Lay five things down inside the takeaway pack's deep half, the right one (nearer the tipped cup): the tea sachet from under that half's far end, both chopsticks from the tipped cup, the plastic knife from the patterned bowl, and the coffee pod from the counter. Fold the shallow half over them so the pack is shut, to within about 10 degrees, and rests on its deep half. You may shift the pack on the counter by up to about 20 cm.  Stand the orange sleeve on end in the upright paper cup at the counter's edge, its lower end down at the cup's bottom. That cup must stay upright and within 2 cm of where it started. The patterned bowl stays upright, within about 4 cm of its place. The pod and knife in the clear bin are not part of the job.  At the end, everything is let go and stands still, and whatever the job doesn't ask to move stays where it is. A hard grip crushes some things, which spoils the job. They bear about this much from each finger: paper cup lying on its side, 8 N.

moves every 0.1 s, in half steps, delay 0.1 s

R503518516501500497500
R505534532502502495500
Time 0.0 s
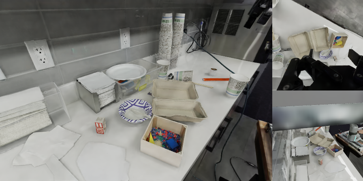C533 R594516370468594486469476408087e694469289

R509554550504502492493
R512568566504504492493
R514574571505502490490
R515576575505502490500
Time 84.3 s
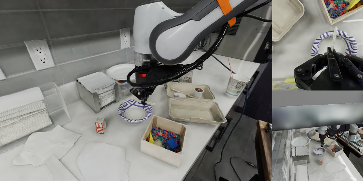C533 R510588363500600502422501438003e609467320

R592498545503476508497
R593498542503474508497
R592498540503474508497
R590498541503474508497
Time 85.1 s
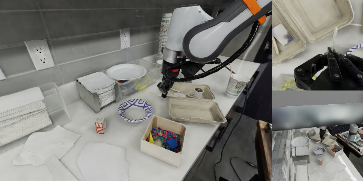C533 R535589378493600505436499423003e624460321

R586498542505474509497
R585498543505474509497
R585496543503474509497
R583496543503474509497
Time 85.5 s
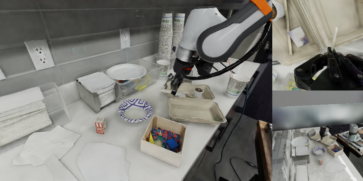C533 R547589385490599507445500416003e631458321

R580496542503474509497
R580496542503476509497
R578496543503476509497
R574506542503478509497
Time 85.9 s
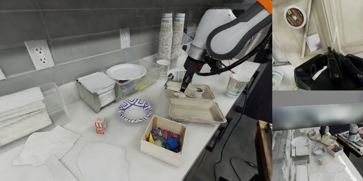C533 R558590391487599507454500411003e636457321

R566514539503480509497
R548516528503484509497
R527526518504488507497
R512530511504492505497
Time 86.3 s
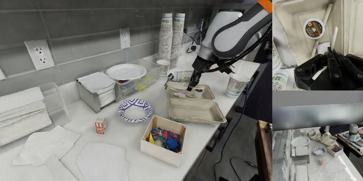C533 R569592397482598507463499407003e639456321

R503534509503494503497
R502536512
R498530513
R496528512
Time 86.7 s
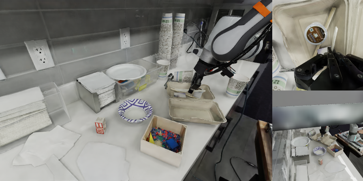C533 R571596397481598507464499407003e637457322

R493526511
R491524511
R491526511
R491522511
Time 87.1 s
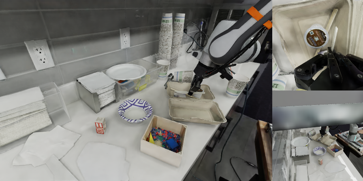C533 R572599397481598507464499407003e635457324

R491516511
R491510511
R489506512503498501521
R489504512503498501521
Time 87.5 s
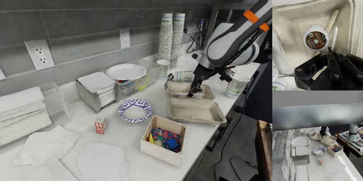C533 R572601397481598507464499407003e633458324

R489504512503498501519
R491504511502498499509
R495504510
R499504509
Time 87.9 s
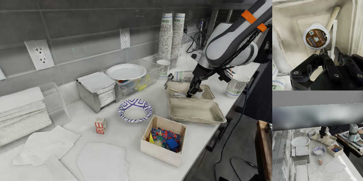C533 R571601397481598507465500406024e632458325

R500502506
hold
hold
hold
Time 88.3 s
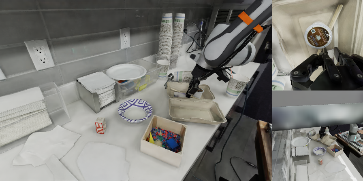C533 R570602398481598508465501406024e631459325

hold
hold
hold
R501498497
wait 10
R501474497
R502450495
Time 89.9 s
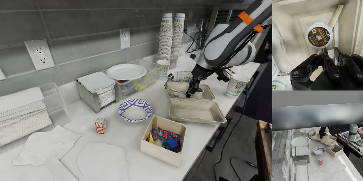C533 R570601399481598508465501406024e631458325

R502432480502500499500
R502422468503502497500
R501440441510500492506
R498462420516500490506
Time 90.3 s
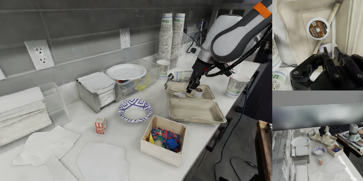C533 R569593398483598510468504405024e638456321

R495482405519500487507
R493494399521500487500
R491496401521500487500
R493496407521502488500
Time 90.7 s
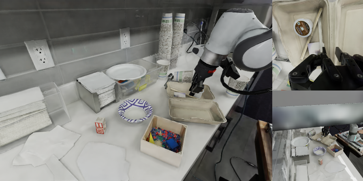C533 R567589384489597520472516405030e646455315

R495494411523502486500
R496492415525502485500
R494492415525500485500
R494492415525500485500
